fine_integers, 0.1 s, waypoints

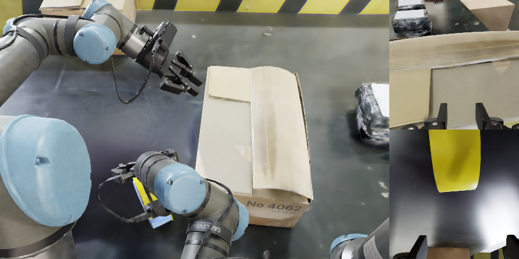R 404 113 176, 58 37 -73, -45 89 9, 87. L 591 -33 253, -22 -79 -57, -97 26 0, 36. Camera 3 0 855, 59 -4 -80, -2 -100 3
40419,11259,17570,-5183,23543,3257,8731,59124,-3303,25323,13865,-18042,7191,3566

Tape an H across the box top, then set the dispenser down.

done
